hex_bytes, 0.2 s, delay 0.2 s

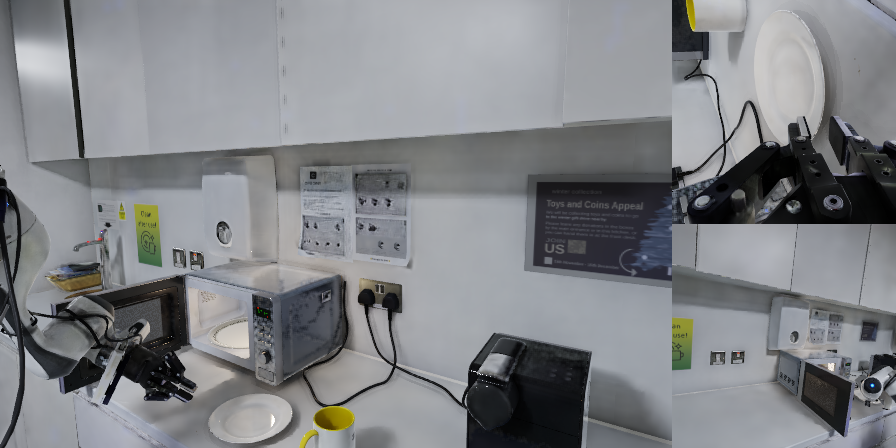R -350 507 899, 87 49 -8, -48 87 4, 22. Camera 579, 0 13 99, 100 2 0

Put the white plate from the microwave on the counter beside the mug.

8048017FF800800800BF0
